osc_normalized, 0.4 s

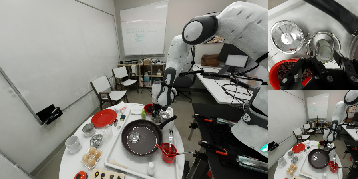R 457 -232 70, 0 0 -100, 37 93 -1, 51. Camera 400 435 694, 31 -83 -45, -95 -31 -8

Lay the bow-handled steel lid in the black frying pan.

[-0.006, 0.007, 0.112, 0.000, 0.000, 0.000, -0.15]
